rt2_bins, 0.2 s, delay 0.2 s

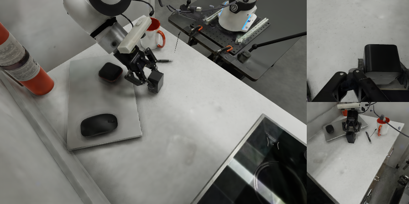R 626 61 46, -28 69 -66, 93 36 -1, 48. Camera 861 312 530, -32 -35 -88, -74 67 0

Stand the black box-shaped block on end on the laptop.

0 128 128 128 128 128 128 178
